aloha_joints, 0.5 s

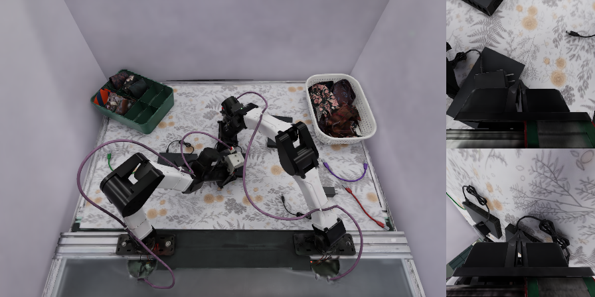R joints 34 138 112 -43 -25 35, 374 60 23, 3 53 -85, 9 -85 -53, 0. L joints -44 98 35 27 21 12, 247 -5 19, 30 -78 -55, -92 -39 3, 0. Camera -188 19 950, 52 2 -85, 0 -100 -2
[-0.766, 1.719, 0.613, 0.472, 0.361, 0.213, 0.00, 0.597, 2.408, 1.948, -0.745, -0.440, 0.608, 0.00]

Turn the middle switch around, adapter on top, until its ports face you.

[-0.779, 1.673, 0.602, 0.452, 0.303, 0.179, 0.00, 0.582, 2.448, 2.004, -0.778, -0.416, 0.608, 0.00]
